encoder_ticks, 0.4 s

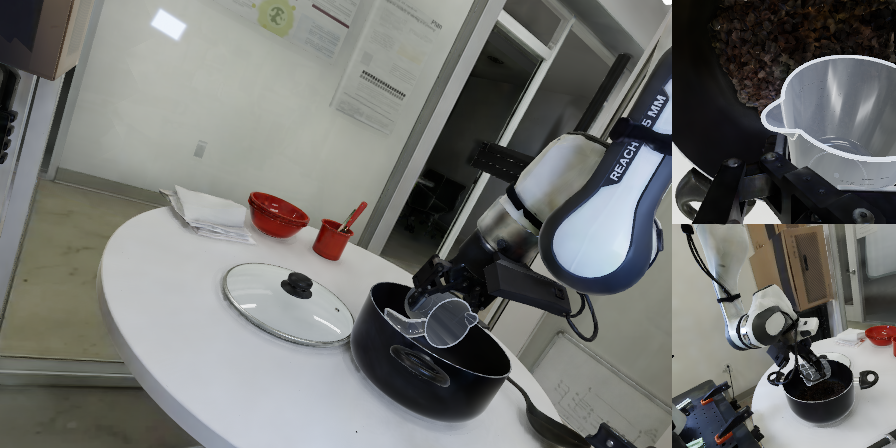R joints -2 31 -18 -146 -28 198 31, 478 -126 115, 31 -10 -95, 30 95 0, 75. Camera 131 453 336, 72 -65 -23, -53 -74 41
2030,2404,1841,383,1726,4304,2403,75

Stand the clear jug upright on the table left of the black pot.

1984,2237,1886,313,1692,4191,2400,35
